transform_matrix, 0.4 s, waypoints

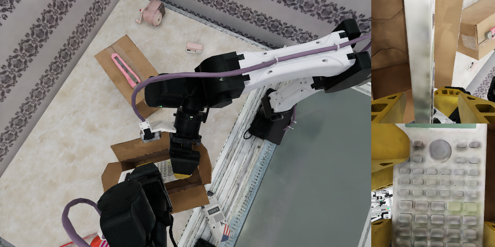R 196 16 285, -20 85 -50, 34 -41 -84, 77. L 231 70 310, 34 -39 -85, 60 -61 52, 45. Camera 171 6 767, 11 -17 -98, -89 -46 -2
right matrix: 0.918 0.345 -0.197 0.196 0.337 -0.413 0.846 0.016 0.210 -0.843 -0.495 0.285; gripper: 0.077
left matrix: 0.721 0.601 0.344 0.231 0.692 -0.606 -0.391 0.070 -0.027 0.520 -0.854 0.310; gripper: 0.045

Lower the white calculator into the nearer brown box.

right matrix: 0.919 0.344 -0.195 0.197 0.335 -0.417 0.845 0.015 0.209 -0.842 -0.498 0.285; gripper: 0.036
left matrix: 0.722 0.600 0.346 0.227 0.692 -0.609 -0.387 0.074 -0.022 0.519 -0.854 0.308; gripper: 0.000
